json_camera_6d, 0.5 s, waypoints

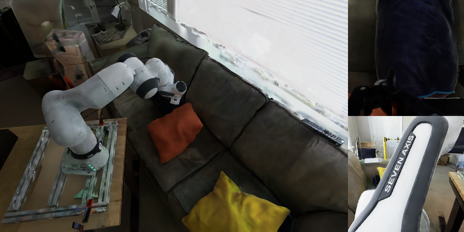R -17 -154 1402, -18 9 98, 78 -59 20, 88. Camera 1353, 0 -63 -78
{"arm": {"position": [-0.017, -0.154, 1.402], "rotation": [-0.592, -0.805, -0.040, 0.784, -0.587, 0.201], "gripper": 0.088}}

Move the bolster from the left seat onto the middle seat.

{"arm": {"position": [-0.026, -0.169, 1.443], "rotation": [-0.574, -0.818, -0.042, 0.794, -0.568, 0.214], "gripper": 0.087}}
